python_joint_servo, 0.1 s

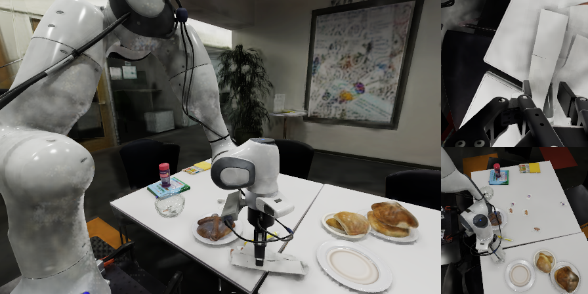R joints 4 29 -30 -140 34 160 11, 379 -253 40, -9 -3 -100, 92 38 -9, 37. Camera -99 -463 534, 78 55 -29, 57 -82 -3
arm.servo_j([0.068, 0.513, -0.520, -2.438, 0.586, 2.788, 0.193])
arm.gripper.move(0.037)

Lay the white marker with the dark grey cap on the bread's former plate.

arm.servo_j([0.124, 0.469, -0.612, -2.419, 0.502, 2.716, 0.251])
arm.gripper.move(0.033)
